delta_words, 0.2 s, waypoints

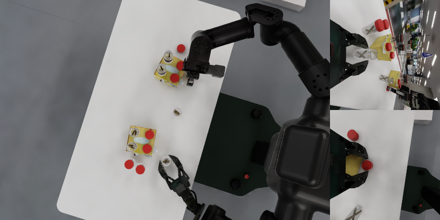R 126 1360 259, 0 100 0, -16 0 -99, 52. L 3 1327 -142, -49 43 76, 84 0 54, 47. Camera 1372, 0 100 7, 100 0 0

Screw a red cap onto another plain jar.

R right 1 down 2 near 1 tipaway 0 close 16 L left 1 away 1 tipaway 0 close 24
